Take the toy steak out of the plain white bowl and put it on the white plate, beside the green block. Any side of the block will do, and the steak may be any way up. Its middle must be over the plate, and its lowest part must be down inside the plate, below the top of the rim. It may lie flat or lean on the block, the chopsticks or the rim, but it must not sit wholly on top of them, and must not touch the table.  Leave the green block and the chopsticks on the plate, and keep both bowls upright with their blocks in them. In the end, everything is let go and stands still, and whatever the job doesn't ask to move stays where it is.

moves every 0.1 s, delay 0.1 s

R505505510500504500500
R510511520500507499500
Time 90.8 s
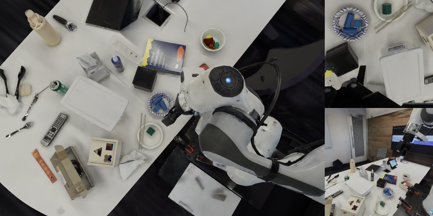C580 R511687278476597500435484426087e628629212

R516517532499511499500
R520521541500514498500
R521521542500514498500
R521522543500515498500
R521522543501515498500
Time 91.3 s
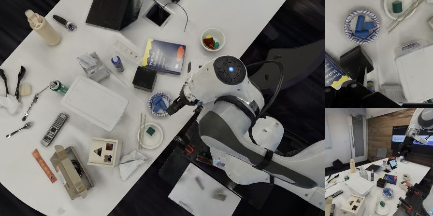C580 R516692287478597501427484434087e625627210

R521522542501515498500
R521522543501515498500
R522522544500515497500
R522522543500515497500
R522522543500515497500
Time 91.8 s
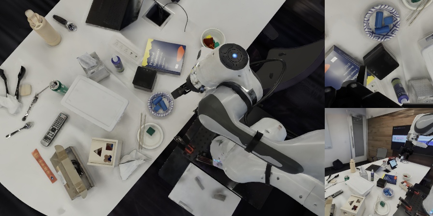C580 R524701302480598504415485449087e616622209

R522523544500515497500
R522522543500515497500
R523522544500515497500
R523522545500515497500
R522520544500515497500
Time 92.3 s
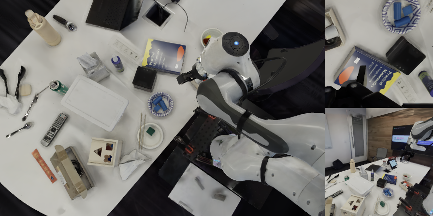C580 R531709316483598506407486465087e607615214

R522520545500515497495
R522520546500515497495
R522519546500514496500
R523520546499515496500
R523521547499515496500
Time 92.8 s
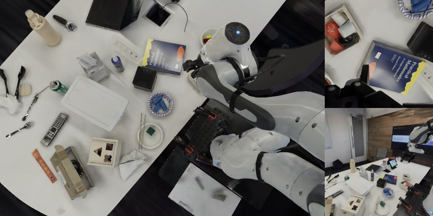C580 R538717329486599508402488483082e597609224

R523520546500515496500
R523521547499514497500
R524521547499514497500
R523521546499513497500
R523521547499513497500
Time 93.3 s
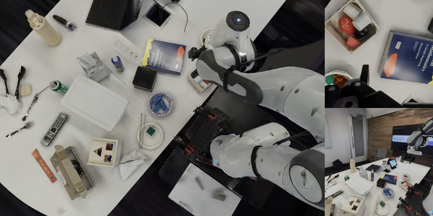C580 R546725343490599509401490500082e588605238

R523522547499513498500
R522521546499513498500
R521522546499514499500
R521522547499514499500
R520521546499514499500
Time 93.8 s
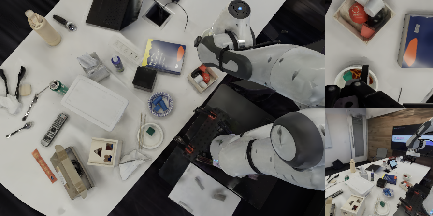C580 R554732357494599508401492515082e581605254

R520522546498514499500
R520522547498514499500
R520521546499514499500
R521522547499514499495
R521523547499514499495
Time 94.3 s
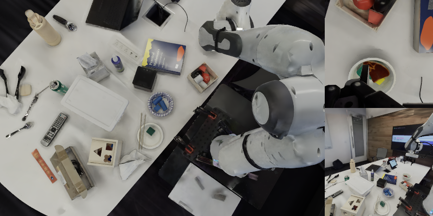C580 R561739370496600507405494530082e575608269

R520523545499514499500
R520526544499514499500
R520528544499515499500
R519528542499514500500
R518531541499515500500
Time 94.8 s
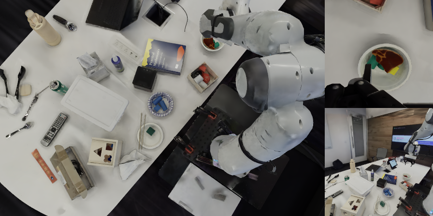C580 R569749385498600505412496547077e570616285

R517533539498516499500
R516534537498515499500
R514537534498515499500
R513540531498515500500
R511537527498514500500
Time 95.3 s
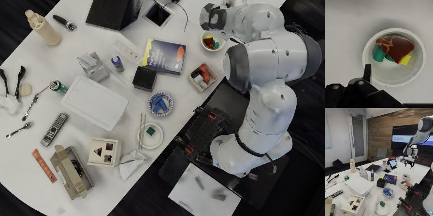C580 R575762396500600504421498562077e567626299

R510539525498514501500
R508541523498514501500
R506537520499512501500
R504536517499511501500
R501533515499510502500
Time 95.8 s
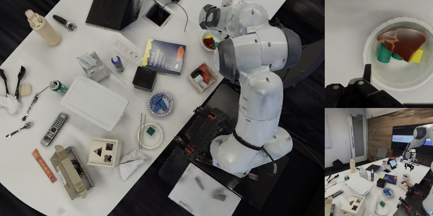C580 R579777401501600501432500573077e565638309

R500528513500509502500
R499524512500508502500
R499518511501507502500
R499514510501506502500
R499511509501505502500
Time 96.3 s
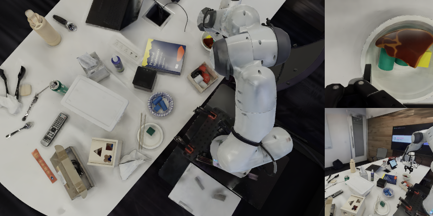C580 R579787403501600499439502579077e564647314

R499509508501505502500
R498509507501504502500
R498509507501504501500
R498509507501504501500
R498507507501504502500
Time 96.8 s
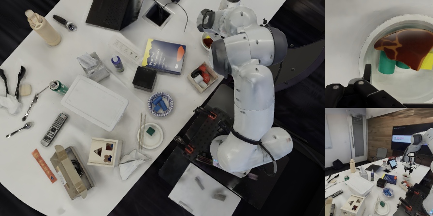C580 R580791404501600498441502581077e564650316

R498504506502503502500
R498501506502502502500
R498499505
R498498505
R498498505
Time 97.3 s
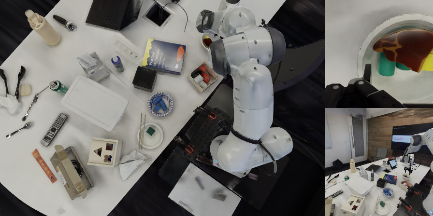C580 R580793404501600498442502582077e564652317

R499498504
R499499502
hold
hold
hold
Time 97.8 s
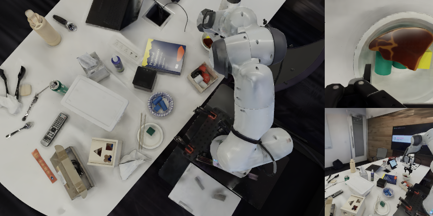C580 R579793405499600500444500583077e565652317

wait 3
R502508503
R503516507500499500500
R504524510500498500500
R505530512
R505525510
R504525509
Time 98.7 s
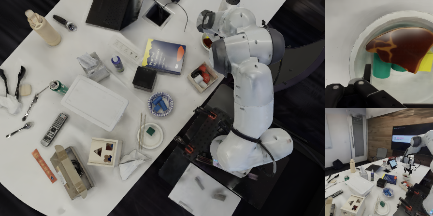C580 R580797407499600500444500583077e566655319

R502522508
R501517506
R501516505
R501515504
R501514504
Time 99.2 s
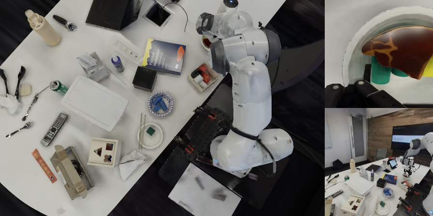C580 R580804408500600500444500583077e566661321

R501514503
R501514503
R501514503
R501512503
R501509503
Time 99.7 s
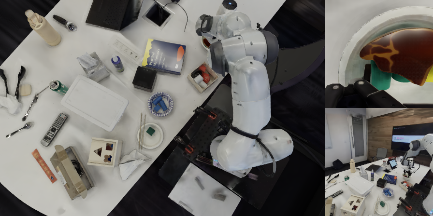C580 R580807408499600500444500583077e566664322

R501507503
R501505503
R501504502
R501503502
R501503501
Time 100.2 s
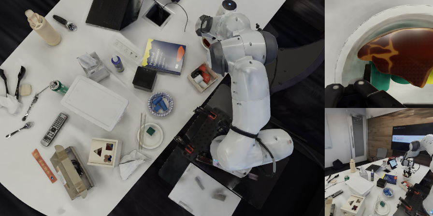C580 R580809409499600500443500582077e566666322

hold
hold
hold
hold
R499499499499500500467
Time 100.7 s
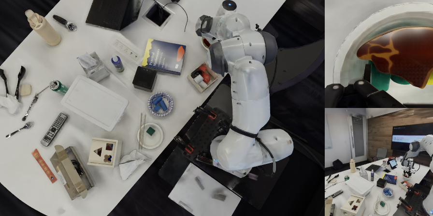C580 R581810409499600500442500582077e567666323

R500499499499500500467
R500499499499500500470
R500499498499500500479
R500500498499500500480
R500500498499500500480
R500500498
R500499498
hold
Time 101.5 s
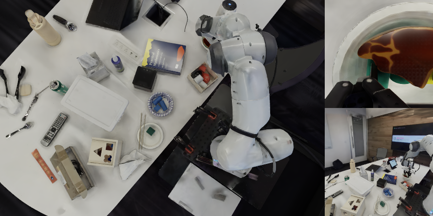C580 R580809409499600500442500581064e567666323

hold
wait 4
R500489499
R500478499
R501462499500498499490
R501449499500496499490
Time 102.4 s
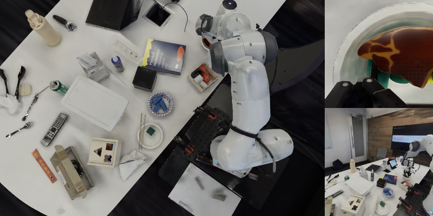C580 R580808410499600499442500581064e567665322

R500439493499493499490
R498435486498490500490
R491447471498488500490
R485461459497486499490
R481474452497486499490
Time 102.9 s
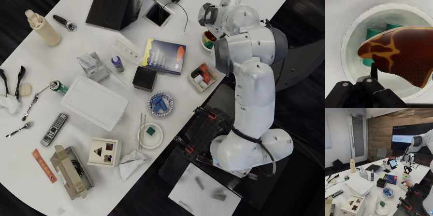C580 R578790410497600498435499576064e567653318

R478484448497486499490
R477489448498486499490
R477492449499486499490
R483492461501489499490
R483492462501489499490
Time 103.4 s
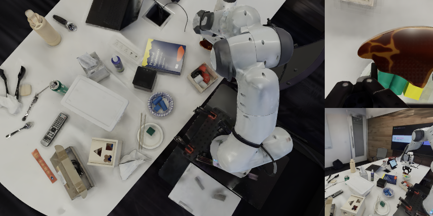C580 R569787393497600492423503564064e563642312

R482491461502489500490
R480491458501488500490
R484491466502490500490
R483491465502490499490
R482491463502489500490
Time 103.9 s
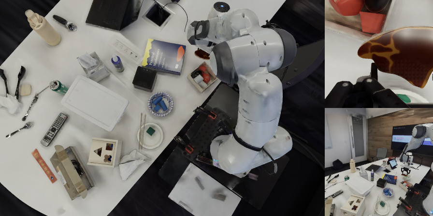C580 R562787380498599489416504554064e561636307

R480491459502487500490
R484491467502490500490
R484491466502490500490
R483491464502489500490
R480491460502487500490
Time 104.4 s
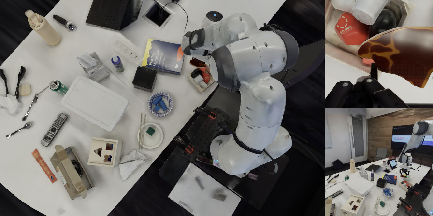C580 R554787367498599486410504543064e559632302

R484491468502490500490
R483491468502490500490
R483491466502489500490
R481492462502487500490
R485492470503490500490
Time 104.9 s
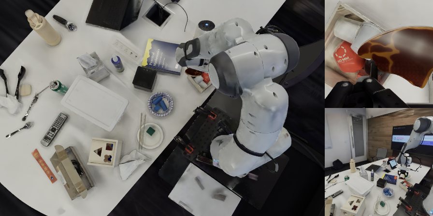C580 R547786355499599484405505532064e557628298

R483492469503490500490
R482491467502489501490
R480492463502488501490
R484492471502490501490
R484492470503490500490
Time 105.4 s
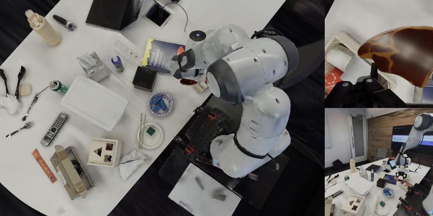C580 R539786342501598481402505519064e555625293

R483492468503490500490
R480492464503489500490
R484492471503491500490
R483492471503491500490
R482492469503492500490
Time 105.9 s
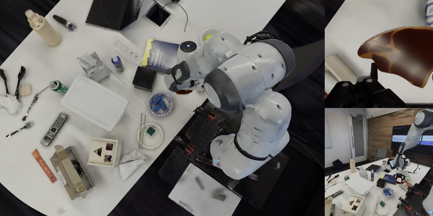C580 R531786328504598479400505504064e552622288

R479492465502491500490
R483492472503493500490
R482493471503493500490
R481493470503493500490
R478493465503492500490
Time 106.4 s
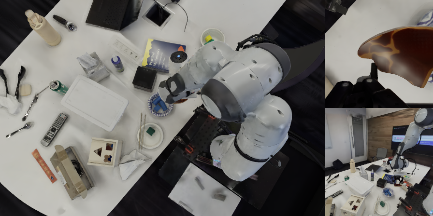C580 R524786315507597478400506492064e549621283

R482493473503494501490
R481493471503493501490
R481493470503493501490
R478494466503492501490
R482494473503494501490
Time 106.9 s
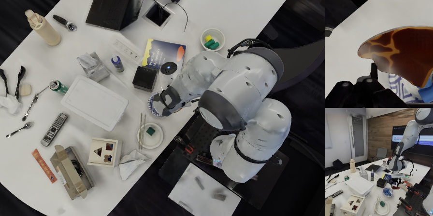C580 R517786304510597477402506482064e546620279

R481494472503493501490
R480494471503493501490
R478494466502492500490
R482494473503494500490
R481494471502493500490
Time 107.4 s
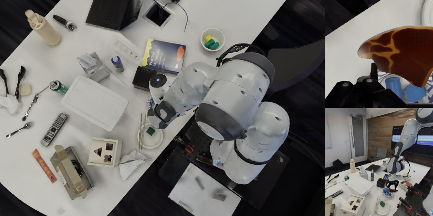C580 R508786290513596477405506470064e542620274

R481494469502492500490
R479494465501492500490
R483494472501494500490
R481497471501493500490
R479500471501492500490
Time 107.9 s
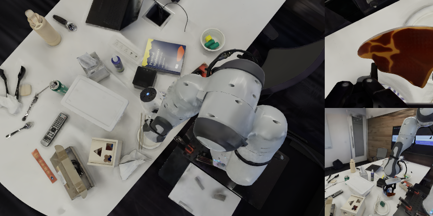C580 R502785278516596478408506461064e539620270

R475502467500491500490
R479503475500493499490
R483513480500493499490
R486520487500492499490
R488525489500492499490
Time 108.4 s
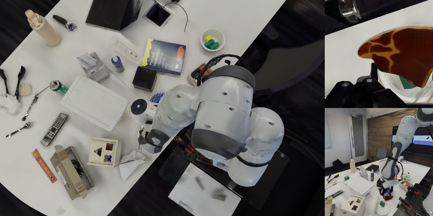C580 R495785267518596479414505450064e535620266

R489525491500493499490
R490523495501494500490
R491521499501496500490
R491518502501496501490
R492516504502497501490
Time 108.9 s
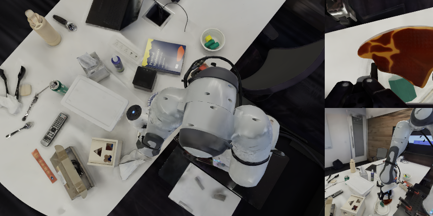C580 R494792262523595478419507442064e528626267

R493515505502497502490
R494515505502497502490
R494515505502496502490
R494513506502497502490
R494510506502498502490
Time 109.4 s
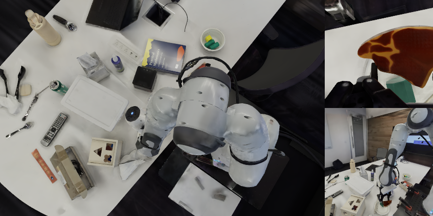C580 R493796261525594478420507440064e525629268

R494507507503498502490
R494505507503499503490
R494504506503499503490
R495504506503499502490
R497504504
